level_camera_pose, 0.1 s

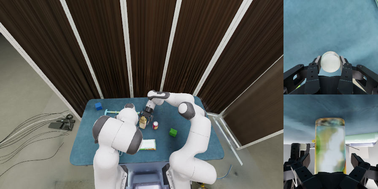R 19 1051 506, -42 35 -84, 89 0 -45, 85. L -96 1069 487, -1 100 -1, 52 1 85, 38. Camera 1128, 0 77 63, 100 0 0
R505763376458535416589500455085 L476767372499600499552501585038

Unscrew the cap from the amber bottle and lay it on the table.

R508760383458535416590500455085 L477772373500600500552500586000
